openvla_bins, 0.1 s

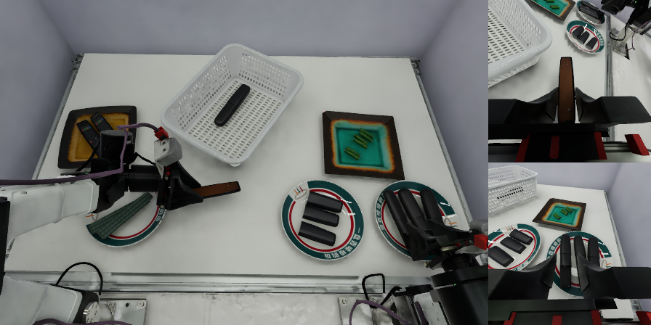R 384 136 630, -16 -78 61, 99 -14 8, 43. L -109 64 671, 93 4 36, 23 68 -69, 35. Camera 707, 1 -47 -88

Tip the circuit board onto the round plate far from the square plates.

128 128 128 128 128 128 125 116 129 125 115 122 121 0
